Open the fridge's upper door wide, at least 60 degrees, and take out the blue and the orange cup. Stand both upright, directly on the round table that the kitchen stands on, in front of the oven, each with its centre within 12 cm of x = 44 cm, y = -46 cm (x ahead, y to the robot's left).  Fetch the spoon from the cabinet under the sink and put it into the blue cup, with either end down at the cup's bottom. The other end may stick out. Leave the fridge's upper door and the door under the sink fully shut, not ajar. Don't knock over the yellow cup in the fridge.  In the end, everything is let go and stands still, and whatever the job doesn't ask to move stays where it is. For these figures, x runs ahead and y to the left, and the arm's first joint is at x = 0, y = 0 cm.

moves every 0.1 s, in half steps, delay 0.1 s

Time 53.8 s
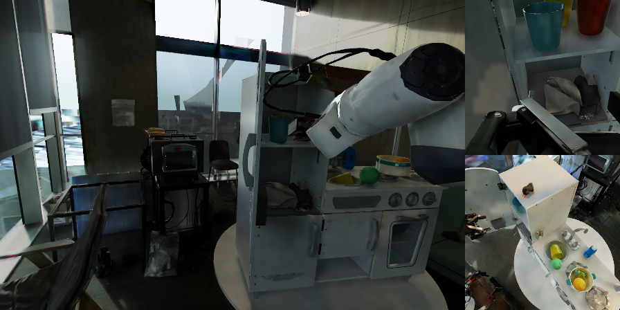C513 R549523402490536593599509507080e646488270

R482466606513476488500
R481466604512480489507
R477464598513482491507
R475464592513484491506
R478466587513488491500
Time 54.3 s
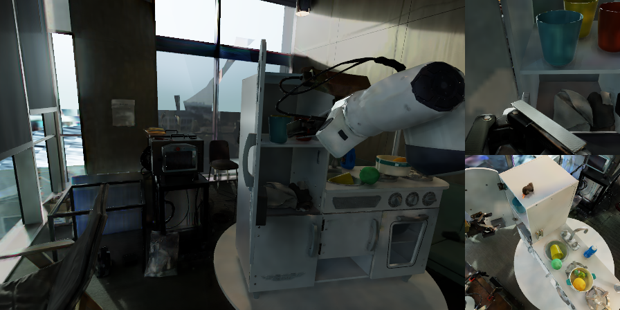C513 R548523413476533591597506523090e642486276

R481468580511490492500
R482468572511492492500
R483468566511492492500
R484468563513492493500
R484468560511494495500
